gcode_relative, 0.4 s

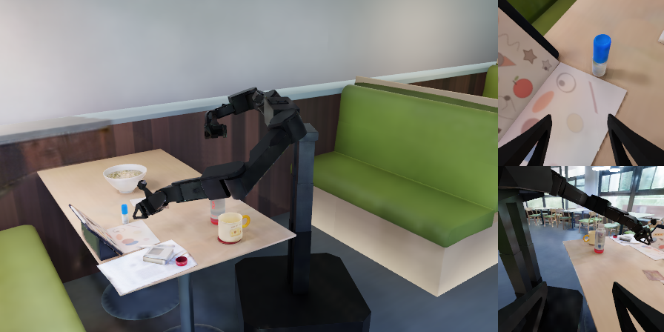R 374 -318 228, -16 99 -2, 99 16 0, 71. L 718 261 78, 69 -35 -64, -53 -84 -11, 60. Base. Camera 476 1932 879, -11 -93 -34, -99 12 0

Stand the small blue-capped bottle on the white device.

T1 G91 G1 X0.0 Y0.0 Z0.0 A0.0 B0.0 C0.0 S72.2
T2 G91 G1 X6.2 Y-24.2 Z4.9 A-3.9 B-1.4 C0.4 S61.7
